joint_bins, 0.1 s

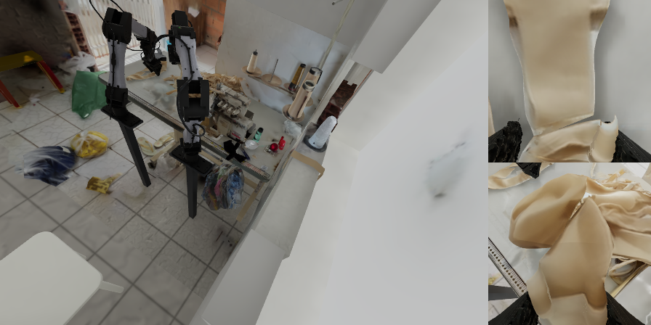R joints 47 72 86 -60 0 -1, 223 14 309, 47 51 -72, 74 -68 0, 39. L joints 24 122 89 -48 4 26, 399 399 14, 16 -1 -99, -4 -100 0, 56. Camera -456 -611 798, 60 16 -78, 50 -84 20

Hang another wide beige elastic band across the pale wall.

122 120 125 126 128 127 96 127 123 123 129 127 120 143
